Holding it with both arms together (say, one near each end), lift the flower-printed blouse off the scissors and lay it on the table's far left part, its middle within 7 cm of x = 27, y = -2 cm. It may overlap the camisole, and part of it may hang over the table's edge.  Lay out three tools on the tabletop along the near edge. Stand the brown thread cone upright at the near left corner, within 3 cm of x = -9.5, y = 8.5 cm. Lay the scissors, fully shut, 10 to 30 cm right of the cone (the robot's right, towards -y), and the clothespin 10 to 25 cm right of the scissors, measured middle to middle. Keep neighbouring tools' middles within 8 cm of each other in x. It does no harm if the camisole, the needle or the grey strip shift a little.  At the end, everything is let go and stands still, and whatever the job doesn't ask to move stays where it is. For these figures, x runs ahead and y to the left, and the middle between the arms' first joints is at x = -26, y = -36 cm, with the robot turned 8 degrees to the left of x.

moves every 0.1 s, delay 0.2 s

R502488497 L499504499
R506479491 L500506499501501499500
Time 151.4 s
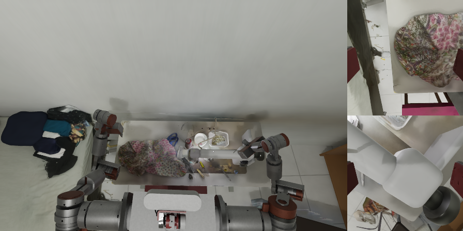C565 R602802334500597525580485558085e635790275 L392814359502600498600498497084e382790299

R498475489499499499500 L500507499
R490475486499498499500e501485525 L500507499500501499500
R470486486500495500500e492490523 L500509498500502498500
R455497485500492499500 L499510498
R444503484499490499500 L499511497501502499500
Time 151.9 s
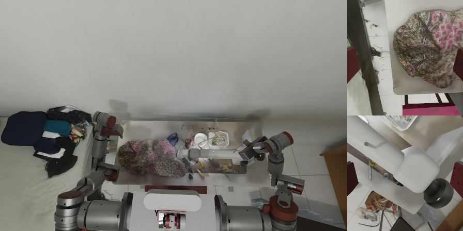C565 R598791330499597525579485560085e633785285 L391818357504600498600496495084e381792296

R440505484499490500500 L499512497501502498500
R438506483499491500500e474491526 L499513497501502498500
R438506483500490499500e476487527 L499513497
R441508484501489498500 L499513497500502498500
R441510483500490499500 L499513497500502498500
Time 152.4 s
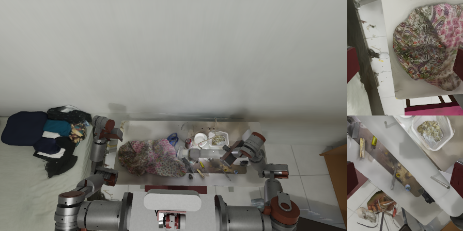C565 R564792322495597524567485573085e614784298 L390827355507600498599493492084e378796289

R440515482500490500500 L498513497501501498500
R442519482500491500500e465502503 L499514496501502498500
R443522481499491499500e468501502 L499514496
R443523481500490499500 L499513497500502498500
R445525481500491499500 L499513498500502498500
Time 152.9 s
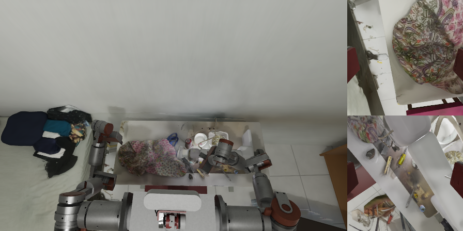C565 R535798315490597524554485583085e596784303 L388834352510600498599490489084e376798284

R445525481500491499500 L499513497501502498500
R448530483500491499500 L499512497
R452536484500491499500 L499513497500501498500
R459543487500490500500 L499513497500502498500
R463551489500490499500 L499513497
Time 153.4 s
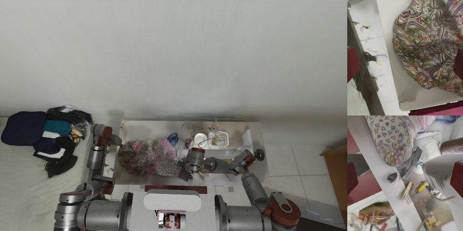C565 R504811308486596524539483590085e579786300 L387842350513599497598487486084e374800278

R466554490500492499500e489521467 L499512498501502498500
R466553490500491499500e487524461 L500511498501502498500
R472551490499491499500 L500509499e503502495
R476549490500492499500 L500508499500501499500
R484540493500493499500e494515470 L500507499
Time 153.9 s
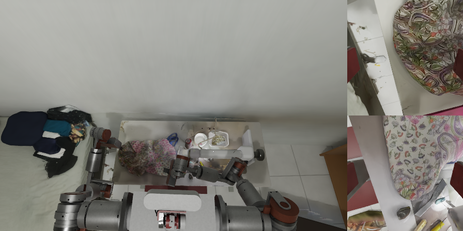C565 R483836304482596521523483596085e572794288 L385850347515599497597485483084e372801273

R491532494500494499500e496516467 L500507499501501498500
R498519495 L502503501
R502507496 L502499503
R503503498 L502498503
R503504498 L502498503
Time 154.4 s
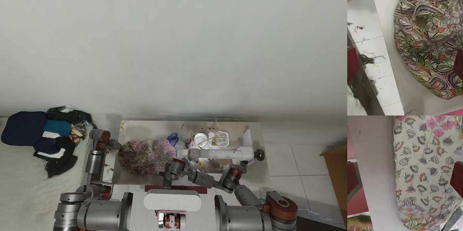C565 R476851303481596520513482598085e569799278 L384854345517598496597483482084e372802271

R502503498 L502498503
L502498503
L502498502
L501499501
hold
R501505501500499500460 L500505501500500501460
R501510502500499500460 L500510501500500501460
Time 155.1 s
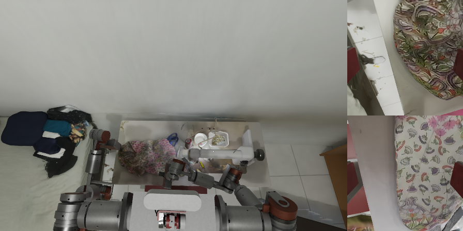C565 R477851302481596520513482598085e569799277 L384854346517598496597482482084e372802271

R501516503499500500470e501509479 L500514500499500500471
R502519504499500500487e500511472 L500517500499500500487
R502518502499500501494 L500516500500500500494
R501517502 L500516499
R501515501e497506479 L500514500
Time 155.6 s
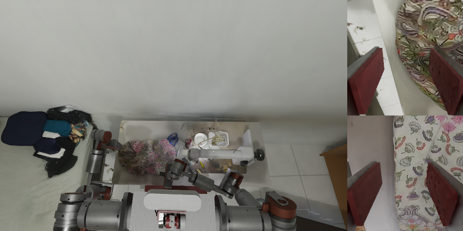C565 R477858303480596519512483598039e570802271 L384860347517599496597483482039e372802270

R501513500e494507474 L500513500
R500513498 L500511500
R499512499 L500510499
R500508500501500500462 L500507500500501500463
R500506500500500500462e495502485 L500505500500501500463
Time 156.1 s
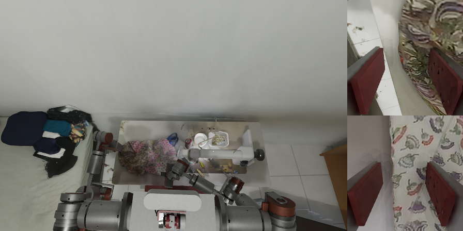C565 R478866304480596519512483598038e569804263 L384866346517599496597483482038e372803269

R500504499500500499481e493502483 L500503500500500500482
R500501498500501500492 L500501500500500500492
R500500499500500500492 L500501500500500500492
R500500500500500500492 L500501500500500500492
hold
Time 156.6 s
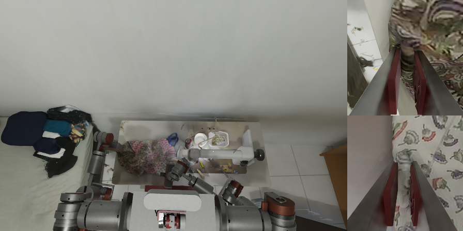C565 R477868304480596520512482598009e568805259 L385868346517598496597483481009e373803269

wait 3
R499485503 L498485503
R498470507501500501492 L497469507
R496457509501500502492 L496455512
R495448512501499502492 L495447513
R495445513502499502492 L495444514
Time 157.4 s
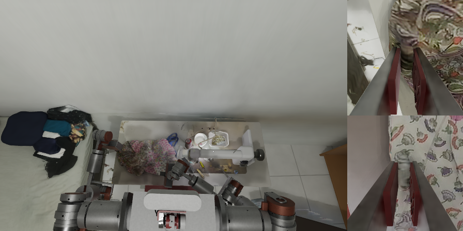C565 R477860305479596520512483598009e567804261 L385860348517598495597482481009e372802272

R494445513503499503492 L495445513
R494445514502499503492 L495445514
R494445514502500502492 L495445515
R492456523502500502492 L492456524
R490468532502499503492e493481536 L490467534
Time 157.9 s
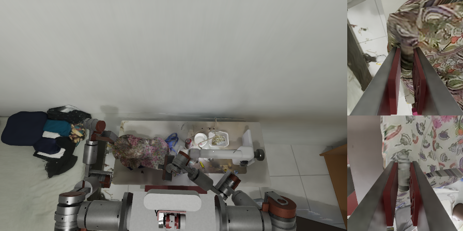C565 R475828313475594523512479597009e561798273 L382829355517598495596482480009e370793289

R487484545502499503492e500480540 L488483547
R485495558503499502492 L486495557
R485502559502499502492 L485502559
R484503559502499502492 L484502561
R486513547e499482524 L485511548
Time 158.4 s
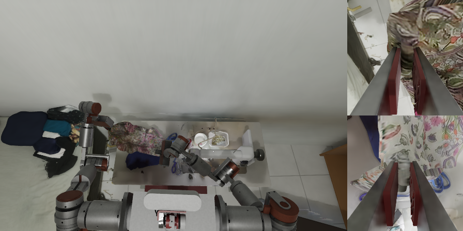C565 R469820335471592526512476596009e558789287 L377821377517598495596482480009e367780306

R488522534501500502492e502488518 L487522533
R490534516 L490533517
R492543503 L493541505
R492549497 L493549497
R492550496 L493549496
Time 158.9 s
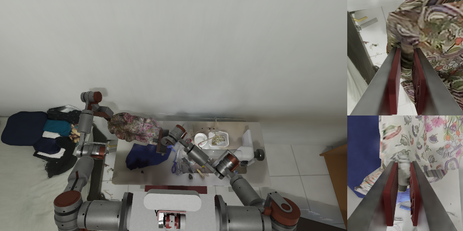C565 R462834354468590528513475596009e556784295 L370836396517598496597482481009e367766319

R495547496e497504493 L494544496
R495541496e496502495 L494541496
R496533496 L496534497
R496527496 L498527497
R497519497 L499518499
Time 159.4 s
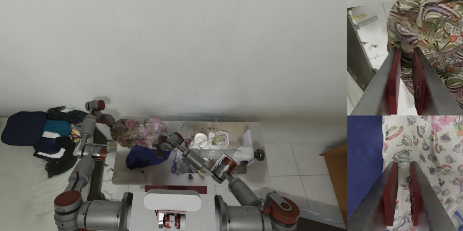C565 R459856353468591528512475596009e555786290 L367857394517598496597482482009e367768318

R498514498 L499513499
R499507499500500500532 L499506500500501500532
R499502499500500500532 L500502500500501500532
R499501500500500500518 L500500501500500500518
hold
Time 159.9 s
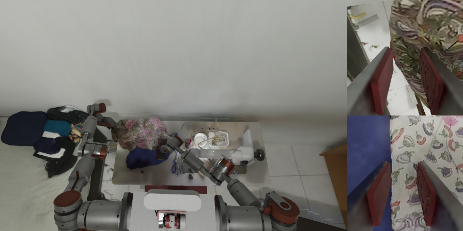C565 R459864352468591528512475596031e553787288 L365865393517598496597483481031e368766320

Le500503498
Le500504497
Le500504497
Le500504497
Le500504497
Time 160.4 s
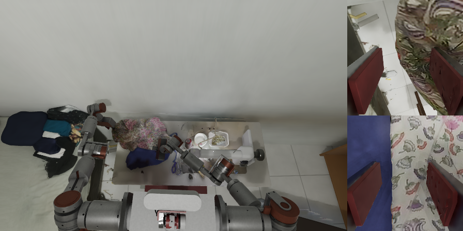C565 R459864351468591528512475596040e552787288 L365865393517598495597483481040e368765320

Le500504497
Le500504497
Le500504497
R500490500 L500489500e496510492
R500479500 L500477500e494513488
R504476495500501500500 L506473494501499500500
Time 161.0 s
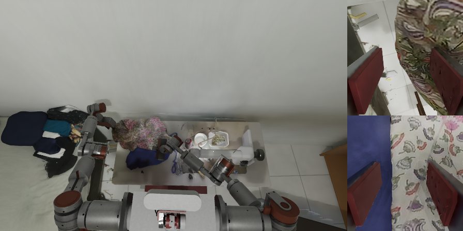C565 R458864351468591528512475596040e553787288 L366864393517598496597483481040e368767319

R506476491500502500500 L512470490
R510480482499505501506 L527478480502500501526
R514481475498506501506 L539486471503500501526
R518487467498508501500 L548494462503500501509
R520491461498510502500 L551496461504499502500
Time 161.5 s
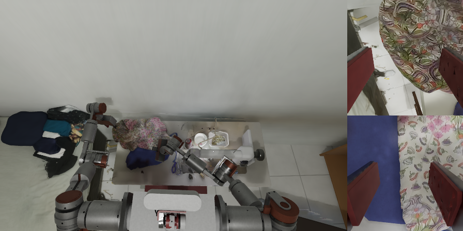C565 R461851345469591529517476596045e557790286 L374850388516599500597484481062e368779308

R523494456497510502500 L554498461504499501500
R525495456497510502500 L555498461503499501500
R529498459497510502500 L555501463503499501500
R532498463497511502500 L556505464504500501500
R537502468497511501500 L555505466504500501500
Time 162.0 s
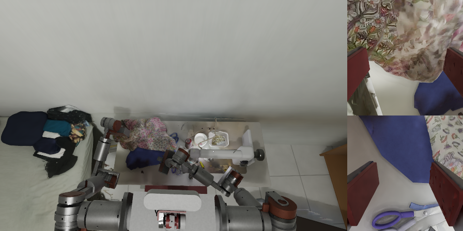C565 R472846324470591530536481592045e567800272 L401847368513599507598488483066e382798286

R540504470497511502500 L557505465503499501500
R544505473497511502500 L557505466504499501500
R546506474497511502500 L557505466504499501500
R546506476496511502500 L555505466503499501500e517507472
R547508477496511501500 L555505466504499501500e511505476
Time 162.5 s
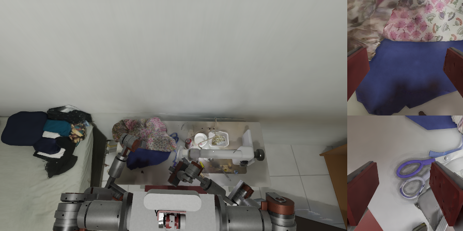C565 R494847305473591531556489582045e584808253 L433849348510598516598492484066e400806266

R547509483497511501500 L555505467504500502500
R548510487497511502500 L557505466504500502500
R549512494497510502500 L557505467504500501500e517501483
R548514500497510501500 L555505468504499501500e514500488
R543514506498509501500 L550509476504499502500
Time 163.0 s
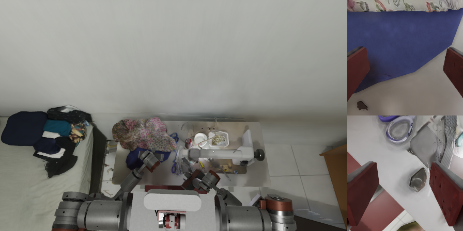C565 R516851297475592531571495570045e602809238 L461851331508597523599495486066e410808253

R539514509498507501500 L547513482504500502500
R532513512498505501500 L543516489504500501500
R527512514499503500500e516495493 L542518492504499501500
R518509513e509497496 L535515495504499501500
R512508512 L529513496503500501500e515495503
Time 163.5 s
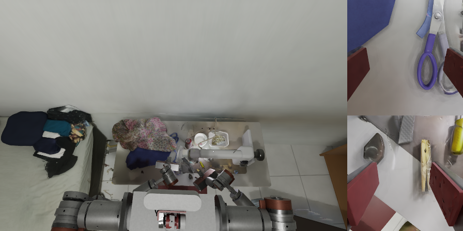C565 R537858302477592531580499560045e618806231 L488859320505595531599499488066e420807248

R507505508 L515507498
R502501503 L503501500
hold
hold
R499505502500499501485 L500505503500500500492
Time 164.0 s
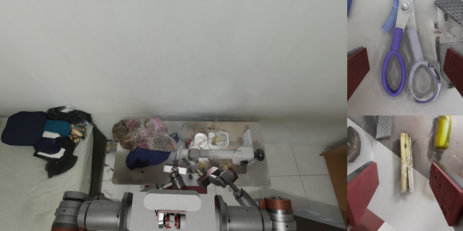C565 R541860304477593530580500560045e621805231 L495862318504594534599500487066e425805249

R498511504500498501485 L500509506500499500492
R498515505500498500493 L500512508
R498516506500497500500 L500514508
R498513505 L500512506
R498510504 L500510504
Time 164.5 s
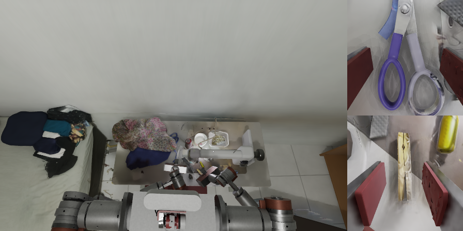C565 R540865306476592530578500562032e621805232 L496866321504594534599501488060e425805250

R498506502500500500469 L500506502500500500460
R499503501500500500469 L500502501500500500460
R500501500500500500488 L500501500500500500460
R500500500500500500488 L500500500500500500461
R501500500500500500488 L500500500500500500461
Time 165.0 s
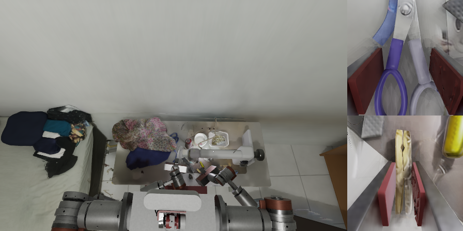C565 R540869307475592529578501563013e621805232 L496869323504594534599500488040e425805251

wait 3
R502493498 L499492496
R504487496 L499484493
R501483493 L491482490500505500490
R497481490 L483481487500510500490
R485486487500498500490 L468488485500518501490
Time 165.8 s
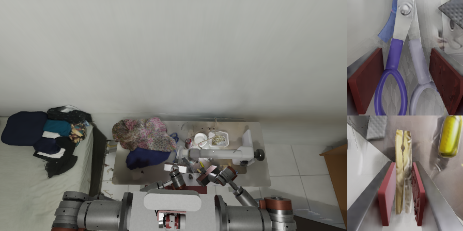C565 R540865307475592530577500563013e621805232 L495865321505594534599500487040e423805250

R475492485500497500490 L456493485500526500490
R467495485500497500490 L450497483499529500490e436509486
R463496486500497500490 L446498484500530500490e435504484
R459498491500496501490 L446500483500530500490
R458500496500496501490e463506503 L445500484500531501490
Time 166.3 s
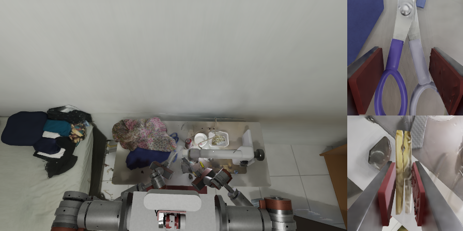C565 R529860300475592529575500566013e613807232 L475859314518594529584500445040e396809247

R457500499500496500490e460505505 L443504486500531501490e428486501
R455500500500497500490 L443505487500531500490e422476509
R454500501500497500490 L445506485499530500490
R454500502500496501490 L443505489500532501490
R455500502500496501490 L444507493501528502490e439449524
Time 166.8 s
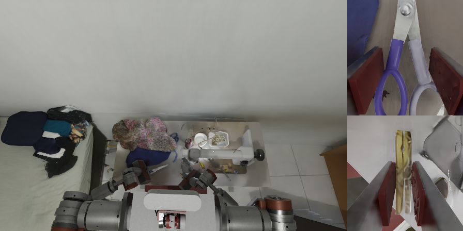C565 R506860298473593526570501571013e594810235 L447860306533593513539499408040e356801251

R455500502500496500490 L454509492500522501490e464469498
R459501501500497500490 L474512494499513500490
R462502501501497500490 L487515498499505500490
R475507501 L496513499e506511484
R486511501 L499510499e511517477
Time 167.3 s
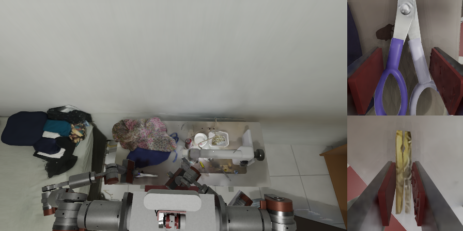C565 R484862299471593524565501576013e577809242 L426865302534594500499500400040e327780268

R494514501 L502507497500500500521
R499514500e504501505 L500503499500500500521
R501511500e505501505 L501496502500501497515e501504488
R501507501 L501491504500501493500e497500487
R500503500500499500523 L505484509499501488500
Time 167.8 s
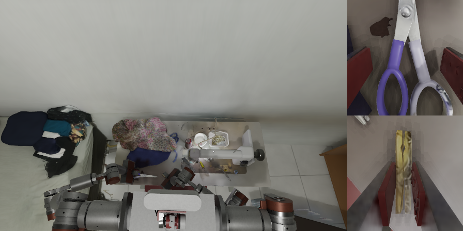C565 R478868300471592524565500576013e572808244 L425868303536593500497501400061e328782263

R500501500500499500523 L507476516499503484500
R500499500500500500512 L516473528500502485524
R501498500 L524474536500501488524
R503488498 L534474542500502491508
R505479495 L539474546500502493500e531515536
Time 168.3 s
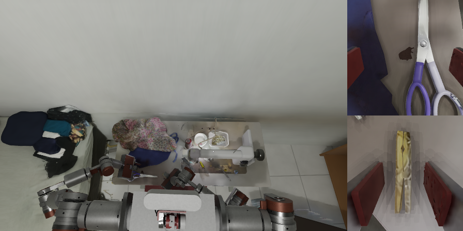C565 R478869300470592524564500577035e573808245 L431858311556583496493499400081e326778266

R508471494 L542475546500502493500e536516535
R510465493 L544477545499502493500
R509469494 L548482543500502493500
R507475495 L550487541500502493500
R504486497 L553490539499502493500
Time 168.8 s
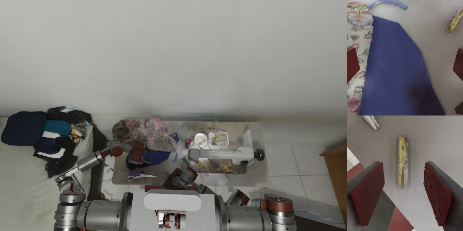C565 R482853297470592525564500577035e574808244 L455845336567574493490500401084e345784286

R501497499 L552492538500501494500e553508529
L553492536500502494500e556506527
Re503500507 L554493535499502493500
Re504500507 L552496527499502493500
L550499519500502493500
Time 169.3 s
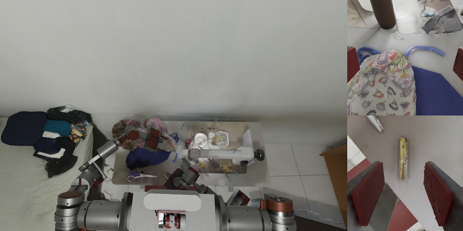C565 R483850296470592524564500577035e574808244 L481843353574566489486499401084e369787300

L542500511500501494500
L532501505499501496500
L517501502
L506499500e507502498
Le502503496
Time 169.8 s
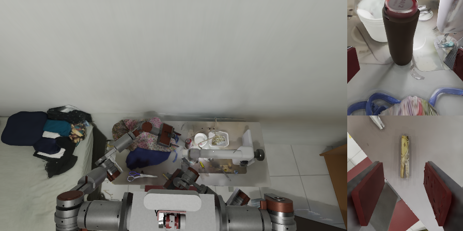C565 R483850296470592524564500577035e575808245 L502843360580558486483499401084e390785308

hold
hold
hold
L508504500501500499488
L516509499501500499488
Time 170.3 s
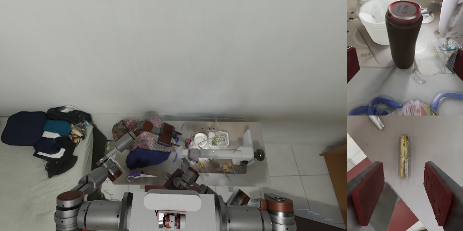C565 R483850296470592524564500577035e575808245 L503843360580558486484500401084e392785308

L523511498500500500495
L527511497
L526509497
L524507497
L519504498
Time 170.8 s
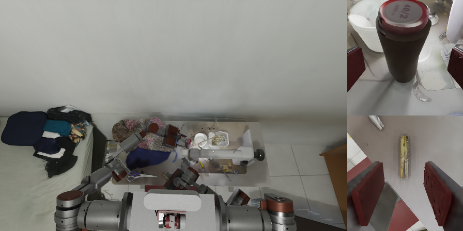C565 R483850296470592524564500577035e575808245 L514849359581557486484500401074e401785308

L514502498
L508501499500500499460
L504501499500500499460
L501500500500499500460e496497504
L500500500500500500460e495497504
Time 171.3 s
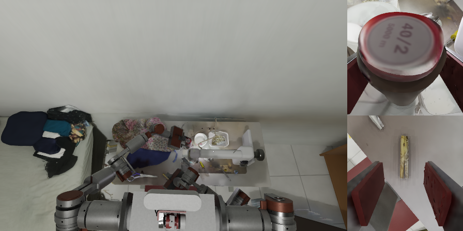C565 R483850296470592524564500577035e575808245 L520850357581557486483500401051e408784308

L499500501500500500460
L500500500500500500460
L500501499
hold
hold
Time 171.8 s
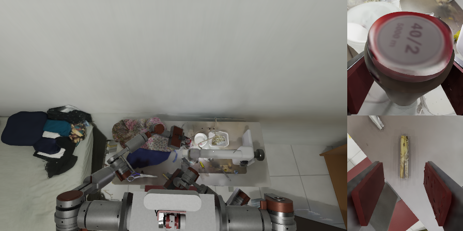C565 R483850296470592524564500577035e575808245 L520850358581557487484501401048e407783309

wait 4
L497489500
L493480499
L487474497
L484469495499500501490
L474475489
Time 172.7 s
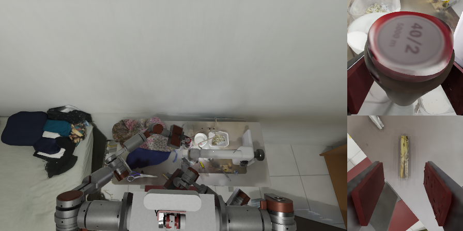C565 R483850296470592524564500577035e575808245 L519843358582556487484500401048e402784309

L465482485
L455489479
L446495474
L444498472e450513467
L445497473e454510465
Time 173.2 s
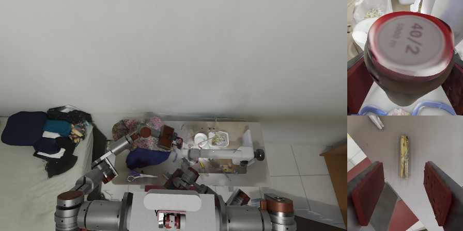C565 R483850296470592524564500577035e575808245 L501832350581557487484500401048e380787304

L444499473
L444499472
L444504472
L444507472
L444508471
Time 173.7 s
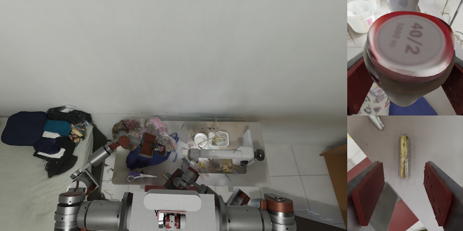C565 R483850296470592524564500577035e575808245 L471831336581557487484500401048e353789287

L445509471e462490458
L444509471e464488457
L445510470
L445510470
L446509471
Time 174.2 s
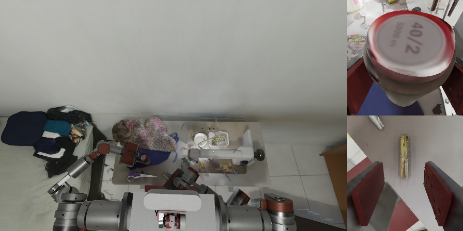C565 R483850296470592524564500577035e575808245 L438835321581557487483500401048e330781266

L445509471
L446509470
L448510472
L451510473e488484468
L461513478e496493473
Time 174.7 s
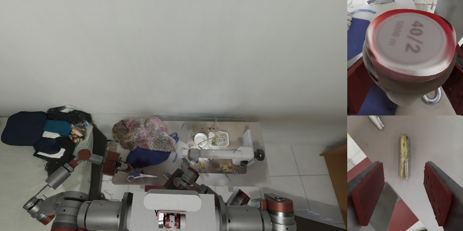C565 R483850296470592524564500577035e575808245 L412839308581557487483501401048e316770250

L470516482
L480516489
L488516493
L494512497
L498508499
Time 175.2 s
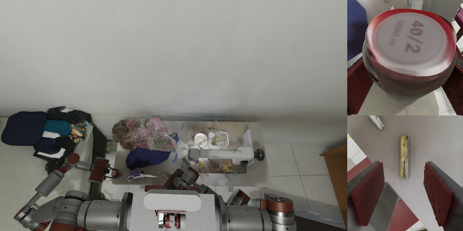C565 R483850296470592524564500577035e575808245 L394847299580558486483500401048e313766240

L500503500
L500500500
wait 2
L500502499
L500503500
L500502500
L500502500
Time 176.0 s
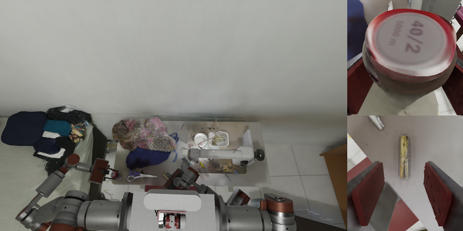C565 R483850296470592524564500577035e575808245 L393849299581558487484499401048e313767240

L500501500501500500538
L500500500501500500538
L499500500500500500528
L499499501
L494496501
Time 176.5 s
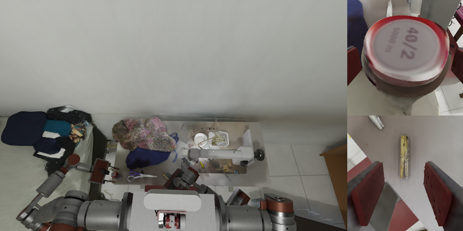C565 R483850296470592524564500577035e575808245 L393850299581558486484500401083e314767240

L488493501
L480488503
L474485504
L473484504
L472483504
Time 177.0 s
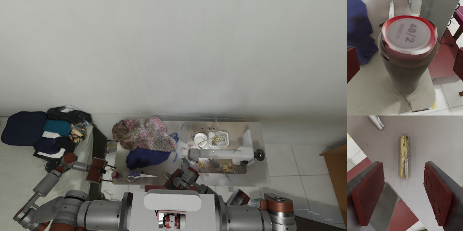C565 R483850296470592524564500577035e575808245 L387846300581558487484500401084e312764240

L477486503e497494497
L481489502e499498497
L490495501
L498499500
hold
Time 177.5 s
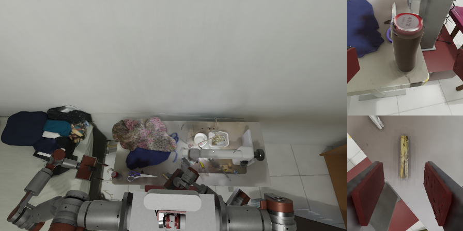C565 R483850296470592524564500577035e575808245 L376839302581558487484500401084e309759240

hold
hold
hold
hold
hold
